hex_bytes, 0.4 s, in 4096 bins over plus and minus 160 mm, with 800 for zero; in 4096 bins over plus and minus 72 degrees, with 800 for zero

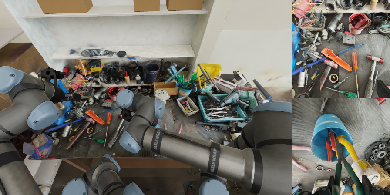R -12 666 462, 28 87 41, -60 -18 78, 47. L -395 502 416, -1 88 47, 100 0 1, 87. Camera 923, -2 76 65, 100 2 0

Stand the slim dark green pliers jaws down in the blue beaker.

80A80A80D800800800EC6800800800800800800000
